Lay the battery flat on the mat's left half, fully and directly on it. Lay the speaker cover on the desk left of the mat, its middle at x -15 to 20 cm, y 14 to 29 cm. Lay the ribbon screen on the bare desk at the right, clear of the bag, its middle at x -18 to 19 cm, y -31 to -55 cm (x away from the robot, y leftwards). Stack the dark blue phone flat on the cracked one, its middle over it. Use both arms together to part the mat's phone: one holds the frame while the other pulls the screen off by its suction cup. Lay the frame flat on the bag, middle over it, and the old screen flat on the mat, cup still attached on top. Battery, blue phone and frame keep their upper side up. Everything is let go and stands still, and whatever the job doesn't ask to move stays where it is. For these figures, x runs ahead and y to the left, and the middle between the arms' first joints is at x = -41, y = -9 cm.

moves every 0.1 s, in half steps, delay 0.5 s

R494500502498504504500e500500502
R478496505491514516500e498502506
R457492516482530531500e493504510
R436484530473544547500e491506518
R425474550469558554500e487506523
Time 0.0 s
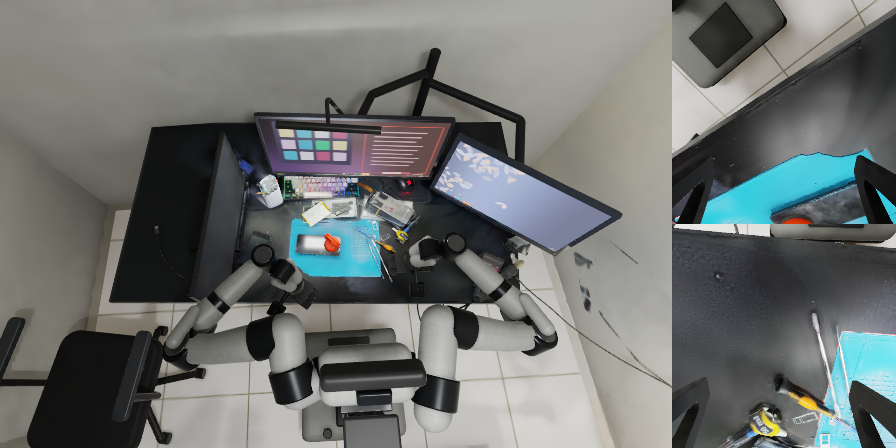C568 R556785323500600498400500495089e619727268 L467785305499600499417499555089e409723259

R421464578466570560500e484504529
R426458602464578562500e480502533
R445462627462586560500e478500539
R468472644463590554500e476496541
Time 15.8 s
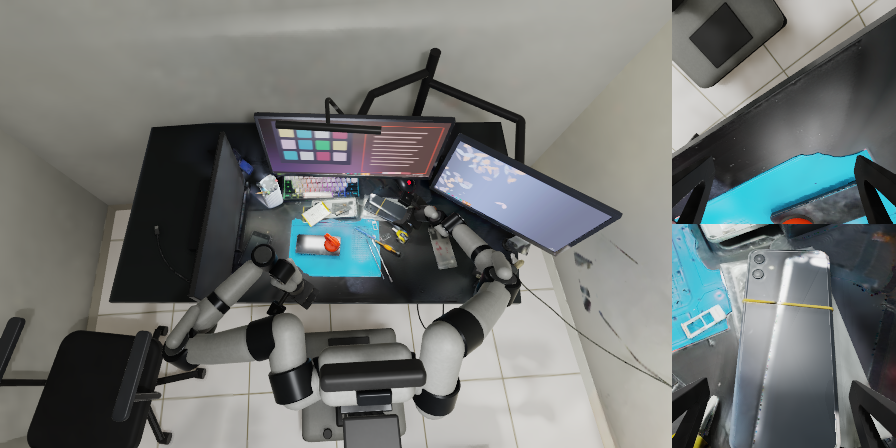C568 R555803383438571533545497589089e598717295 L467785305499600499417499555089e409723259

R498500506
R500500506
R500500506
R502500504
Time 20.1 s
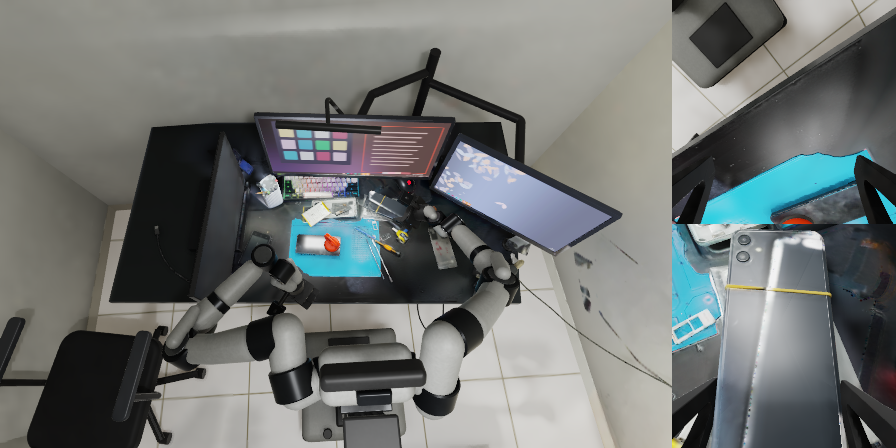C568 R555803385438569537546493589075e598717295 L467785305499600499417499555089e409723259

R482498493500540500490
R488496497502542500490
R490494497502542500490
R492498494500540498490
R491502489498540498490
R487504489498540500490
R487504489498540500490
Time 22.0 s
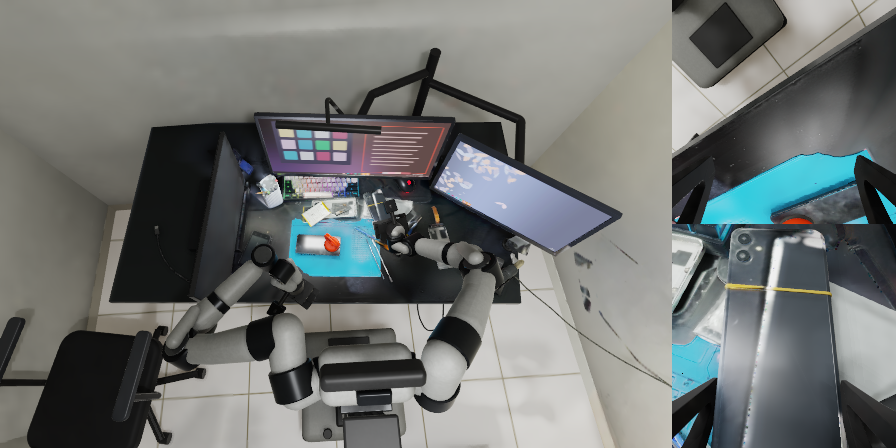C568 R544807377479572566595501530075e585707301 L467785305499600499417499555089e409723259

R508500504
R506500502
R504486502
R502472502
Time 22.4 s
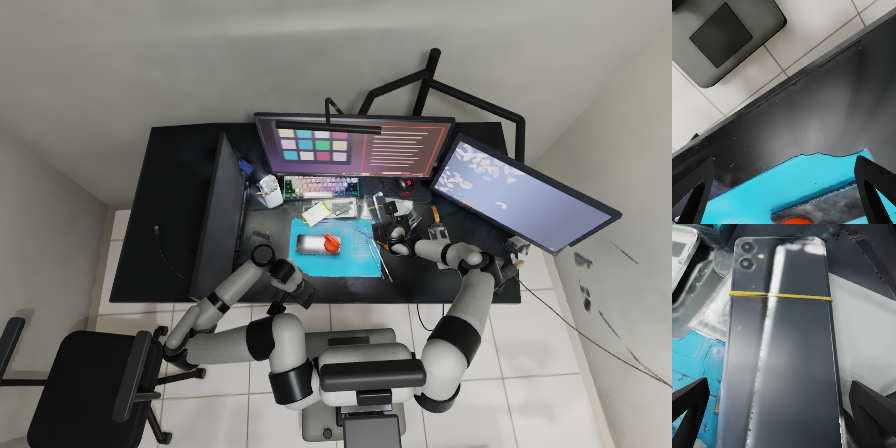C568 R543808377478571567595501530089e584708302 L467785305499600499417499555089e409723259

R500452502e494452498
R504442500e494440496
R500458502
R492478504
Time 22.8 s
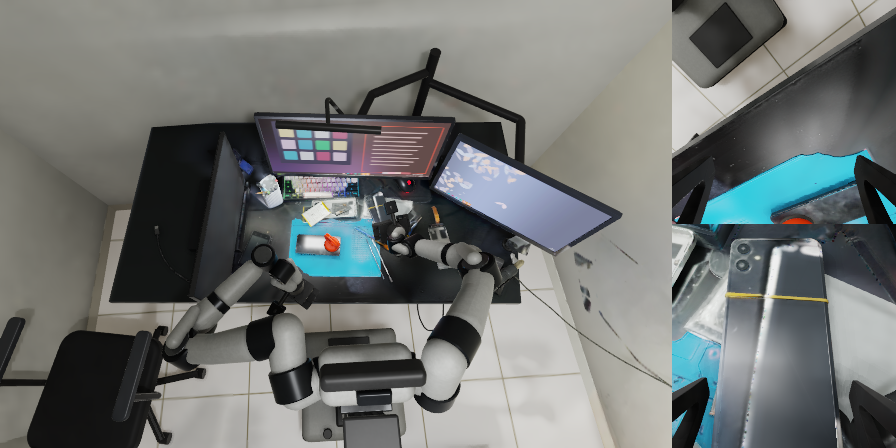C568 R544807378480571567596500529089e584706302 L467785305499600499417499555089e409723259

R496502494
R494506492
R494506494
R494506494
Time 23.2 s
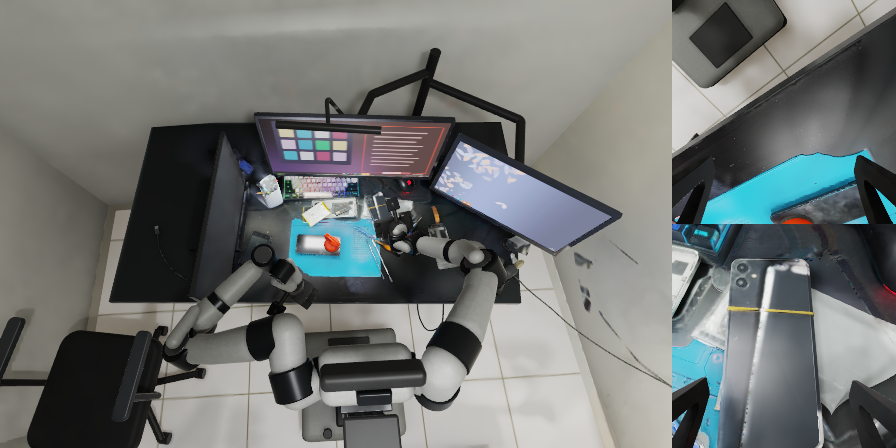C568 R545797379481570569596498529089e584701301 L467785305499600499417499555089e409723259

R496504494
R496502496
hold
hold
hold
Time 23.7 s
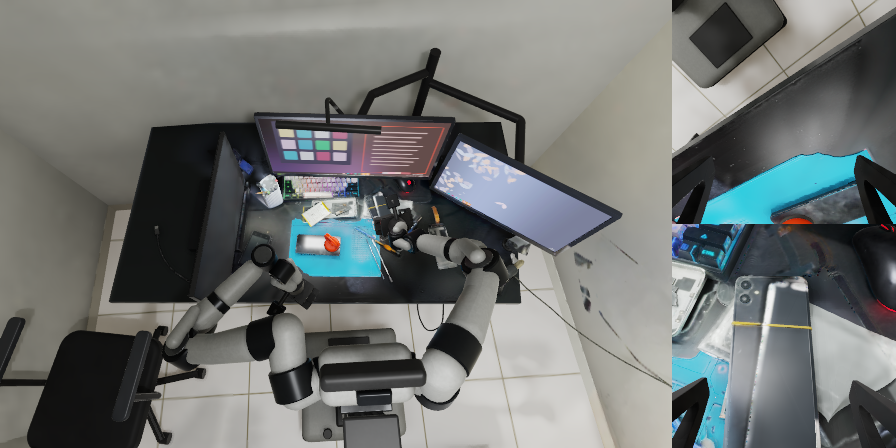C568 R544797379481570569596498529089e584699301 L467785305499600499417499555089e409723259

hold
hold
R524498495e510492493
R581490483502498496500e532470474
R651478459502498494500e557446445
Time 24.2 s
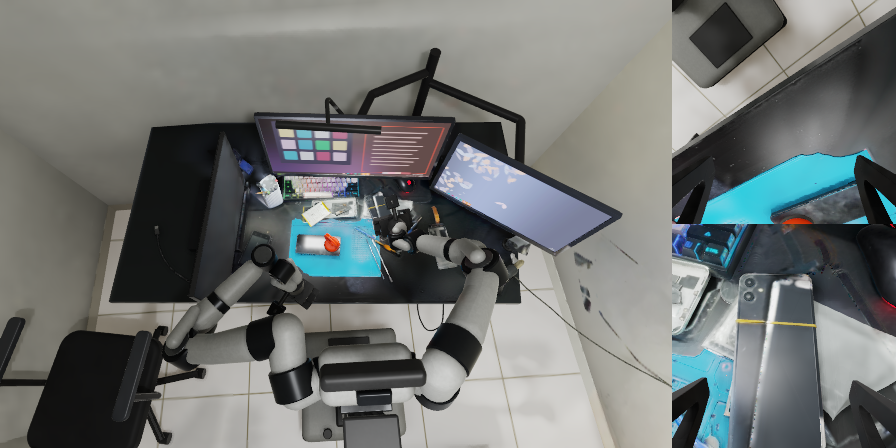C568 R544798378480570568596499529089e584699300 L467785305499600499417499555089e409723259

R696458441e573428420
R691448425e570426406
R651452423504504502500e555440411
R587466445e534462438
R529478482e514484473
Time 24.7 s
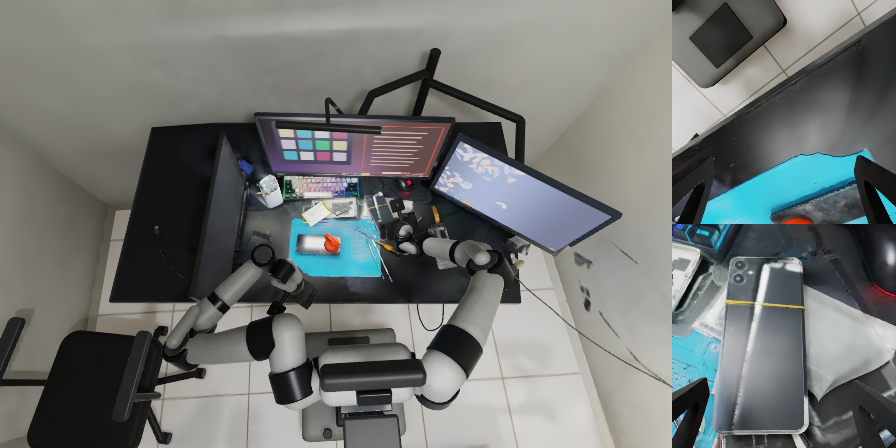C568 R557798372479572566595499532089e589694295 L467785305499600499417499555089e409723259

R496486504
R492492508
R492492508
R492492508
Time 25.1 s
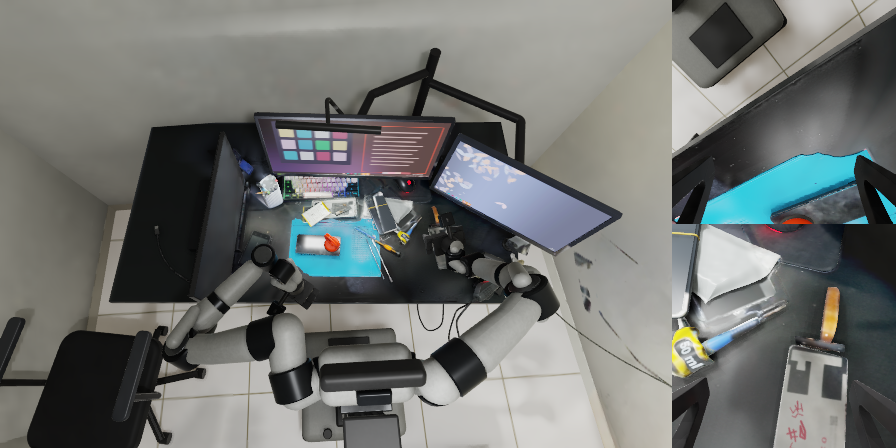C568 R590791356482572567596498528089e600684282 L467785305499600499417499555089e409723259

R494494508
R498494506
hold
hold
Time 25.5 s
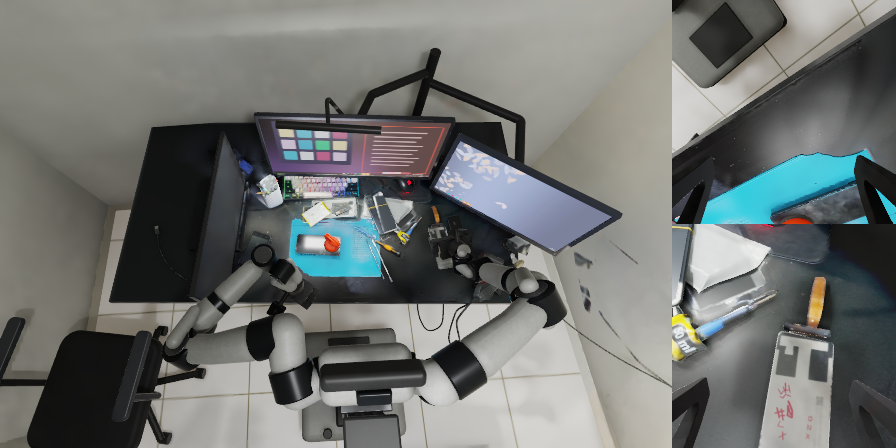C568 R590791356481572567596498528089e601683279 L467785305499600499417499555089e409723259

hold
hold
L502500502e500500500
L506500506498494498500e502502502
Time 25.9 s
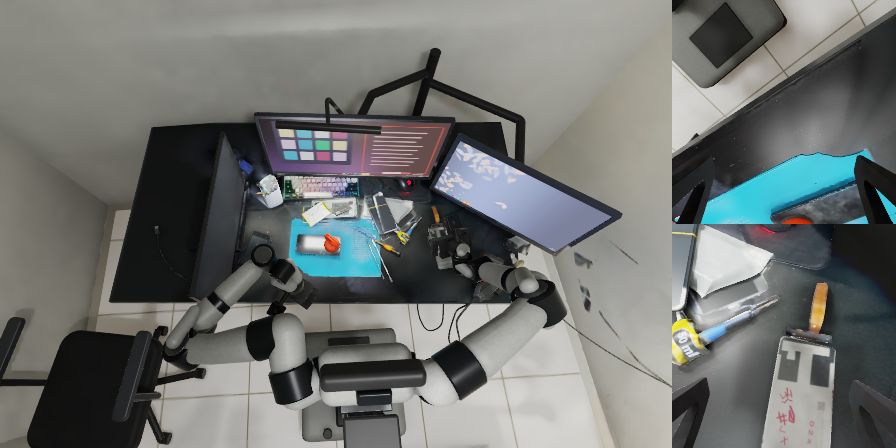C568 R589790357481571568596498529089e601683279 L467785305499600499417499555089e409723259

L513500515498486494500e504506504
L519500525498478492500e506510508
L528500530497474488500e507514512
L534498538495468486500e509516517
L541496544493464484500e513518521
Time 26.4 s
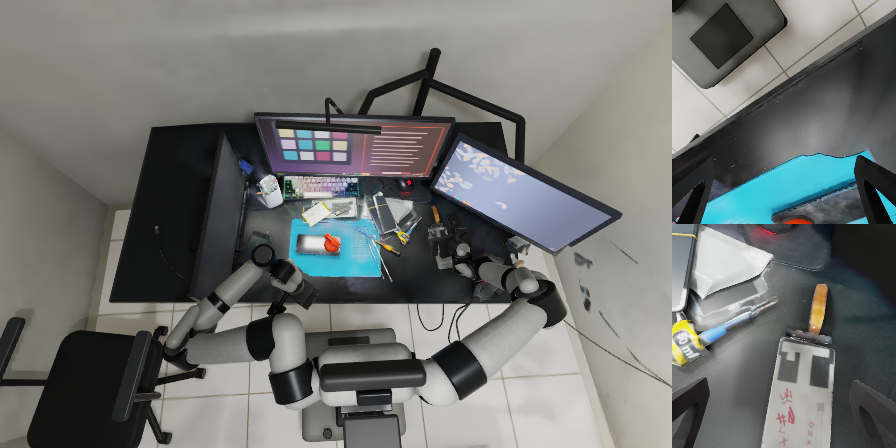C568 R589790357481571568596498529089e601683279 L468785305499600499416500555089e410723259

L547496553491460481500e515520525
L551494561491456479500e516520527
L554492569491454477500e520520529
L556492575489452477500e522522531
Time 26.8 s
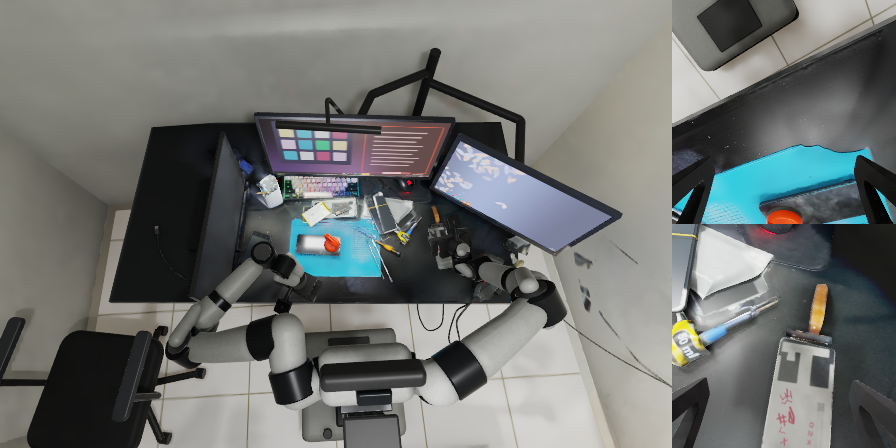C568 R589790357481571568596498529089e601683279 L472785311506600497408506538089e411725261

L555492581487448477500e526522536
L557490587485446475500e528520538
L557490591485446477500e532516540
L553492595485446479500e534514542
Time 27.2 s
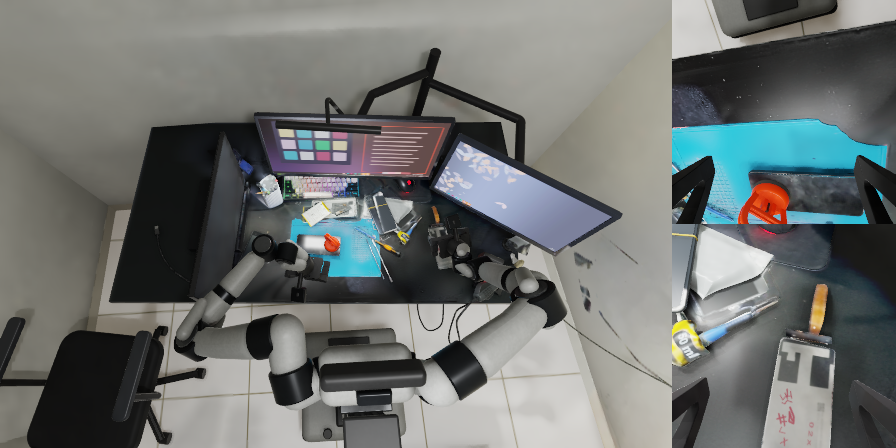C568 R589790357481571568596498529089e601683279 L481785322520598495402520508089e414729266

L552494597485444479500e537512544
L546498597483444481500e539510544
L545504593481446483500e543508547
L541506589481446487500e545504547
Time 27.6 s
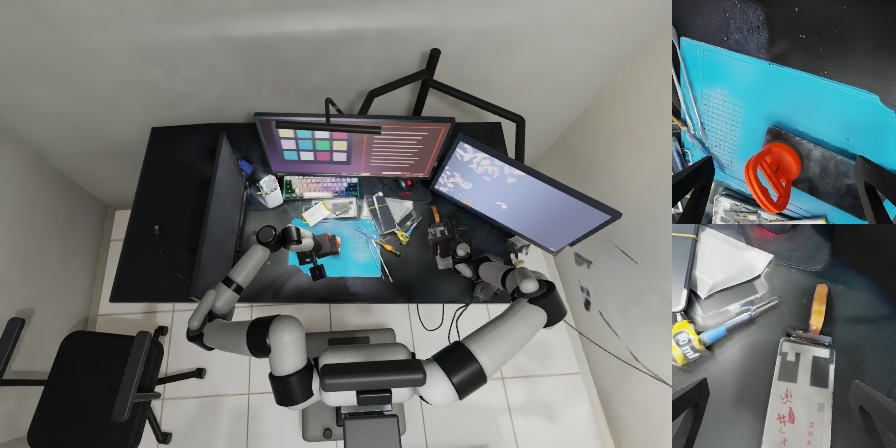C568 R589790357481571568596498529089e601683279 L491784339536593496411533468089e419733273

L537510582482446491500e547500545
L536514576482448493500e549498545
L530518570480450497500e551494545
L526520562482452499500e554492543
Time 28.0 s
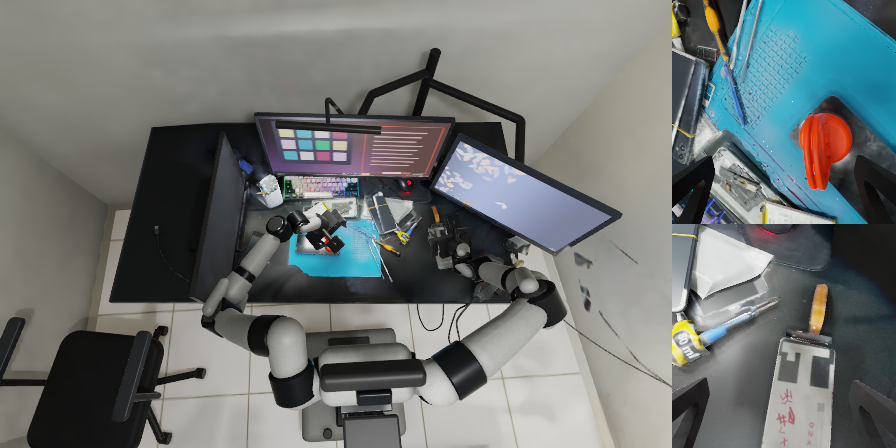C568 R589790357481571568596498529089e601683279 L500785358548588502436536432089e427735281

L523520551484454503500e552488539
L520522541484456507500e552486537
L514524533483458509500e552484535
L512520527485462509500e550484531
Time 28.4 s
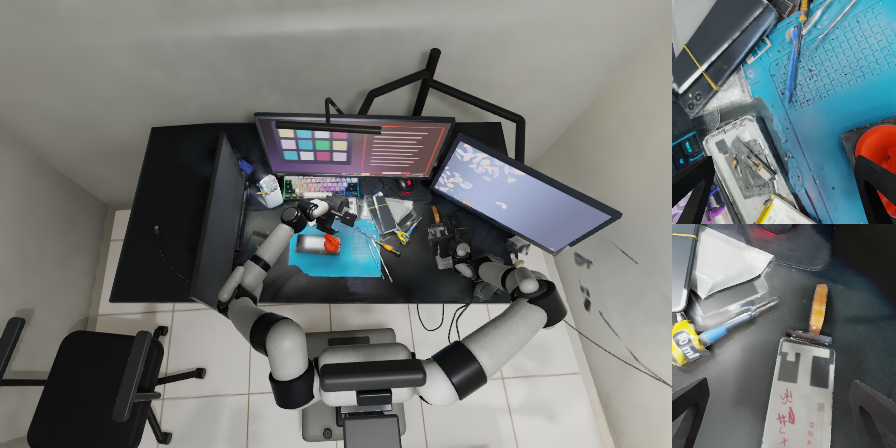C568 R589790357481571568596498529089e601683279 L505790374549587509469526409089e436735289

L507518518487464513500e548482529
L503516510487466515500e547482525
L504512504489470513500e545482523
L500508502491474514500e539482518
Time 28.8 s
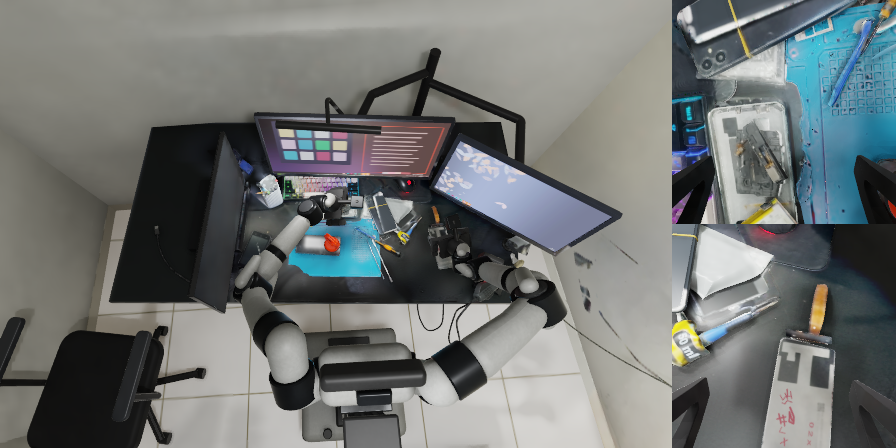C568 R589790357481571568596498529089e601683279 L507796382541590513500514401089e446733297

L496506500491476516500e537484516
L496502498493480514500e533484514
L498500496495484512500e527486510
L496500496495486510500e522488507
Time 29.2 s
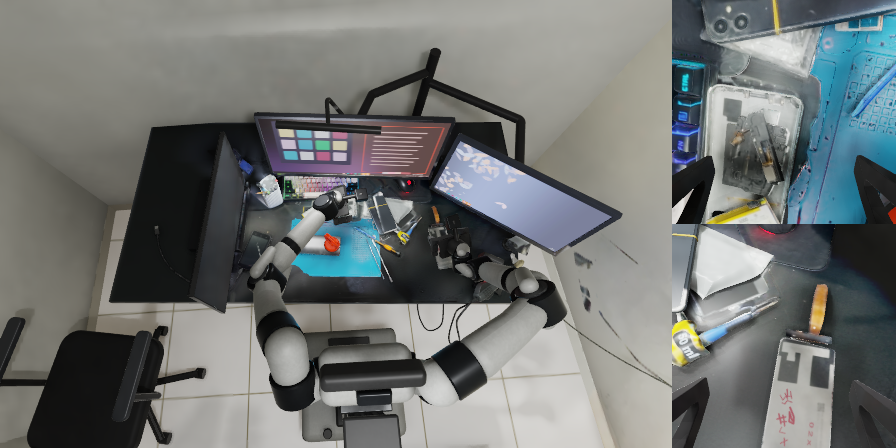C568 R589790357481571568596498529089e601683279 L507800384529595512524505403089e455730302

L496500498498490508500e518492505
L498500498500494506500e510494503
Le506496502
hold
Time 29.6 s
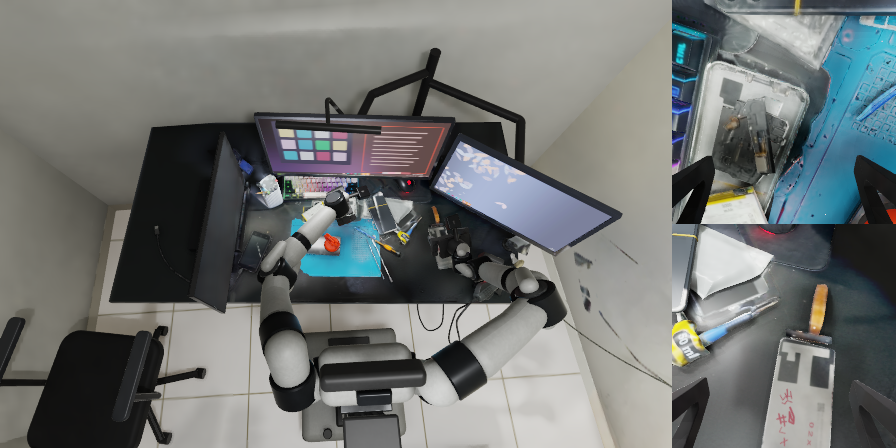C568 R589790357481571568596498529089e601683279 L506801383519598510537503407089e461728304

hold
hold
hold
hold
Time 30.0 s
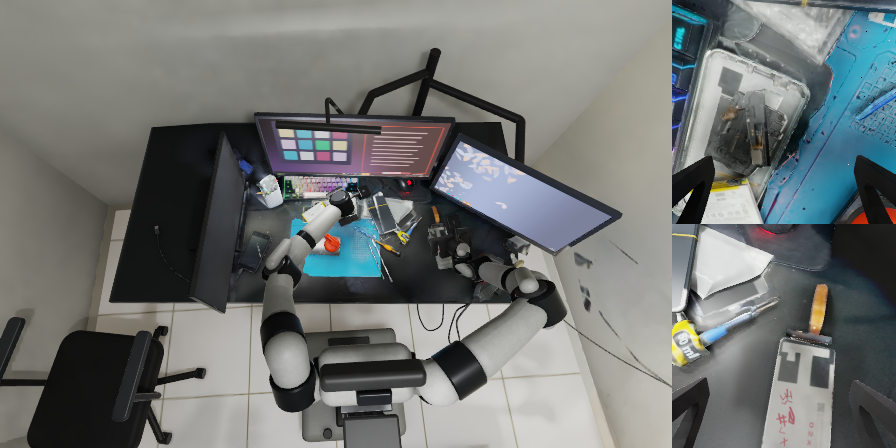C568 R589790357481571568596498529089e601683279 L505801383515598510542503409089e463727305

hold
L499508510500498500460
L499516520500496500460
L503518524500496498460
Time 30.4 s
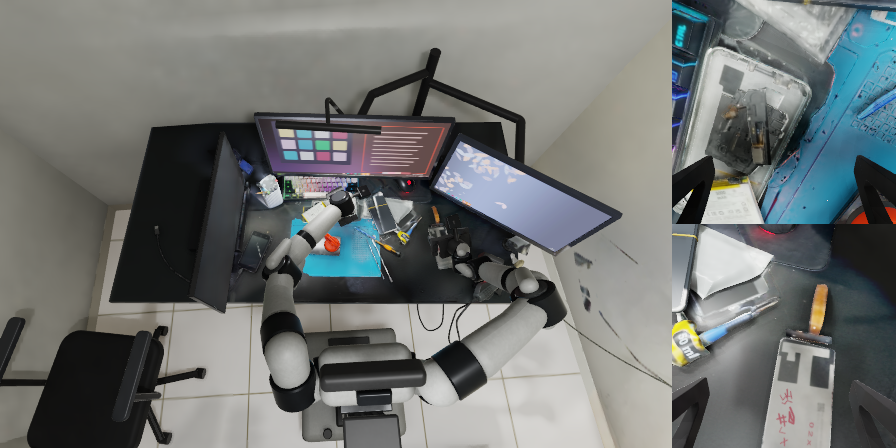C568 R589790357481571568596498529089e601683279 L505801383514598510542503409089e464726305

L507516524500498498471
L509522517500498498487
L508526508
L508524502
L504522498
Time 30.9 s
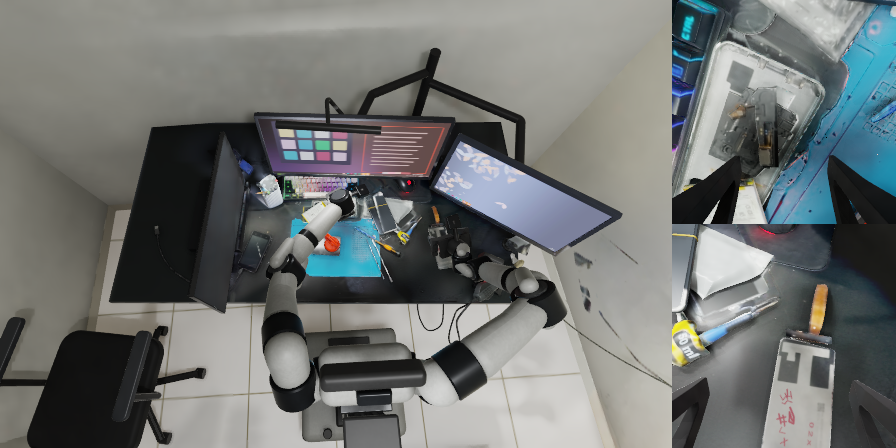C568 R589790357481571568596498529089e601683279 L504803386513599510545503411039e467726306

L504520498
L504520500
L502514498
L502506498
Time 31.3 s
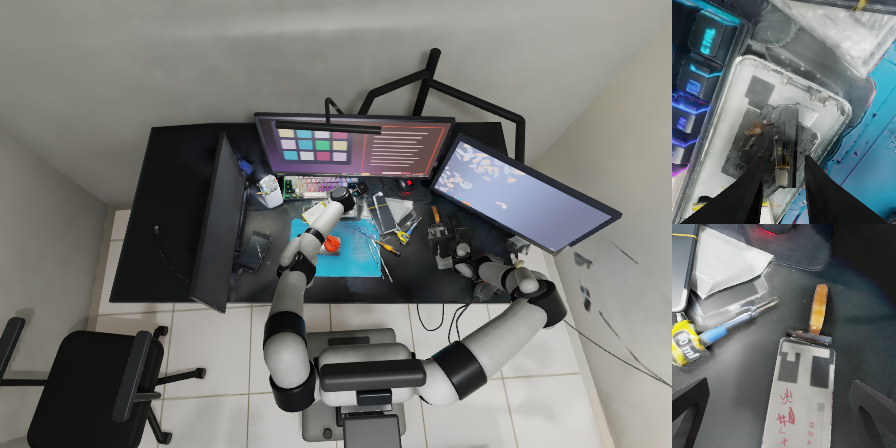C568 R589790357481571568596498529089e601683279 L504807388513599510546503411025e473726307

L502504500500500500484
L502502500500500500484
L502502498500500498491
L500502500500502498495
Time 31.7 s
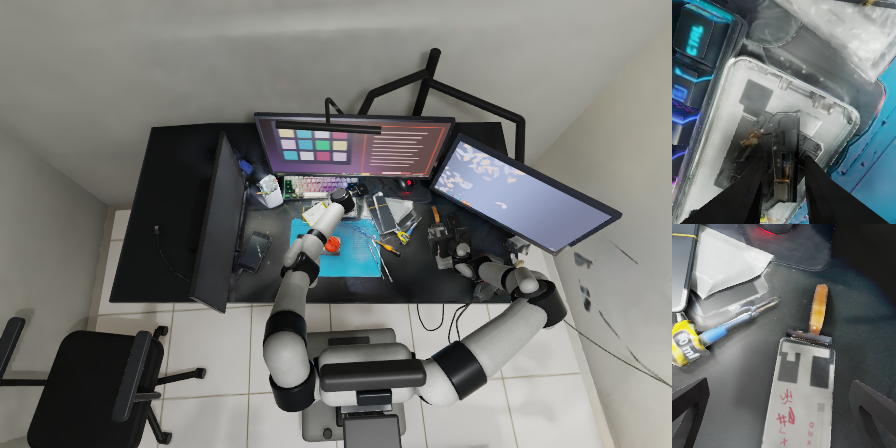C568 R589790357481571568596498529089e601683279 L504810389513599510546503411025e475726307

L500502500500502500495
L502502498498500500495
L498494498498500500504
L500486498
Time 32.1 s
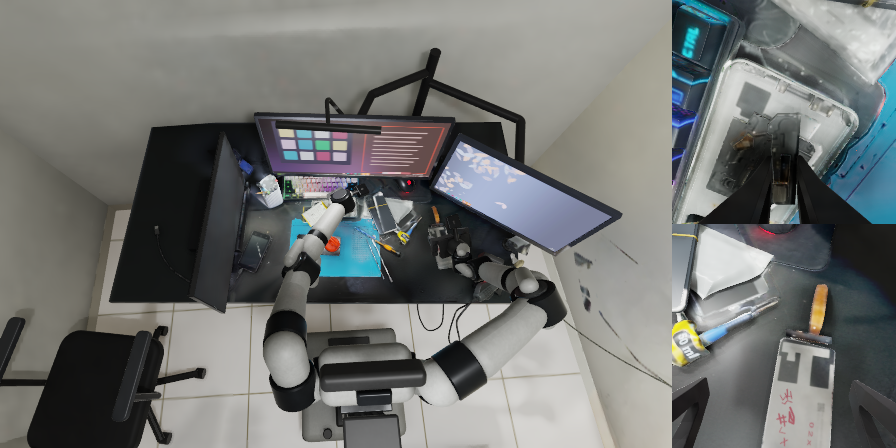C568 R589790357481571568596498529089e601683279 L505810389513599510546503411015e476727307

L501478490
L501472484
L499474486
L493476490
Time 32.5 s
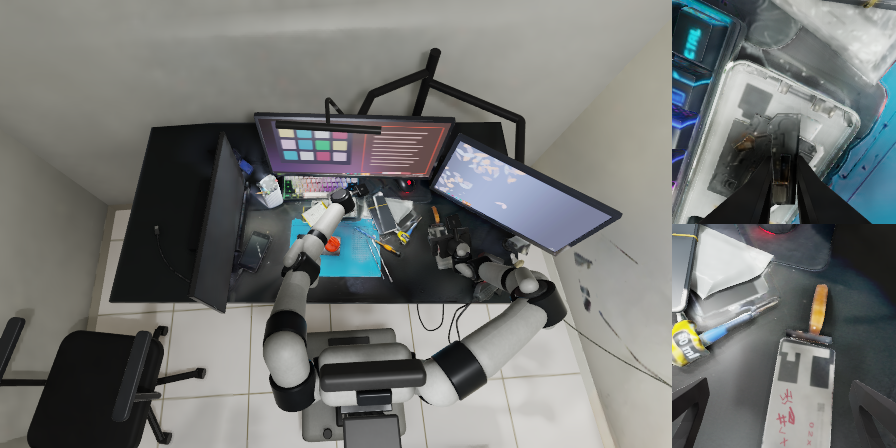C568 R589790357481571568596498529089e601683279 L505810389513599511546503411015e474727307

L493474490
L497470488
L499468488
L497470486
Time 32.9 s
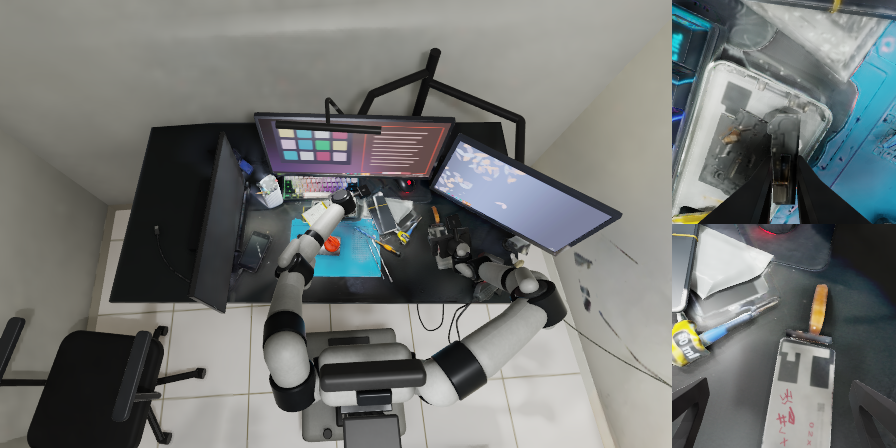C568 R589790357481571568596498529089e601683279 L506807385515599509545502411015e470727306

L496478492
L496476496
L496472494
L500464494
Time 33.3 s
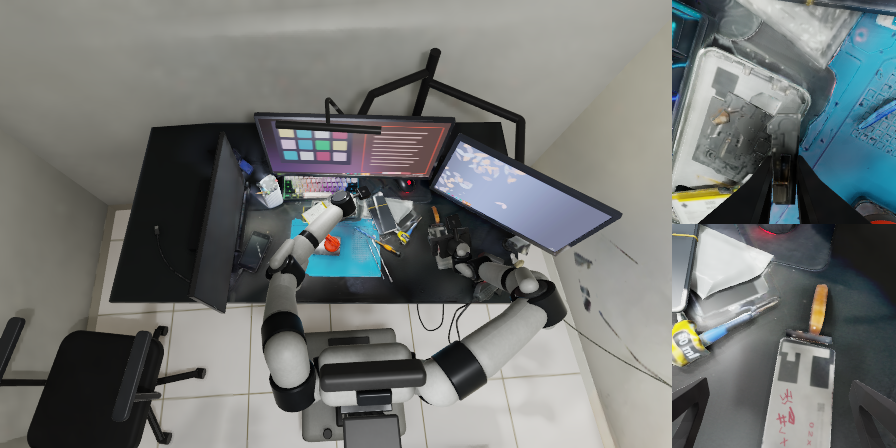C568 R589790357481571568596498529089e601683279 L506802382514599509545502411015e464727305

L500464494
L500466492
L501466490
L498474494
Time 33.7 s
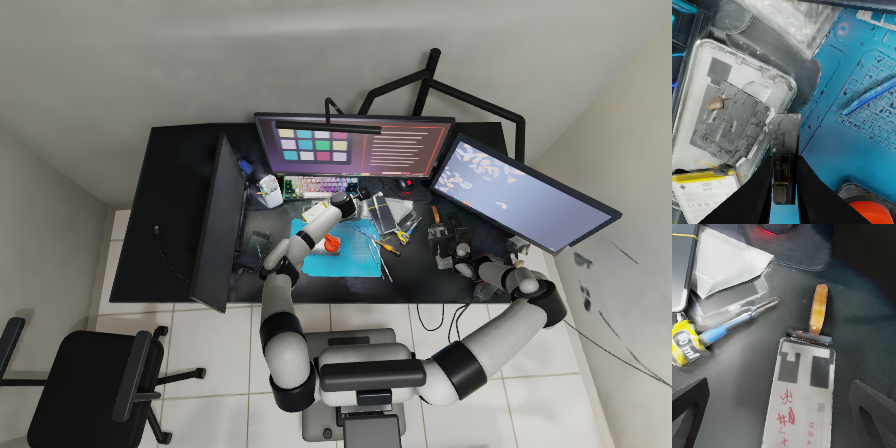C568 R589790357481571568596498529089e601683279 L505799379514599509545502411015e461726305

L500486498
L500494498
L502496498
L502496498
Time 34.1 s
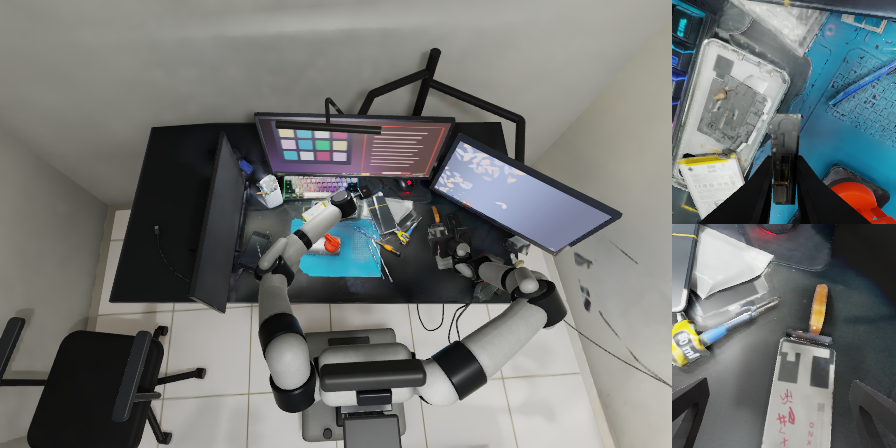C568 R589790357481571568596498529089e601683279 L506793378514598510546503411015e458724304

L502496498
L502496498
hold
hold
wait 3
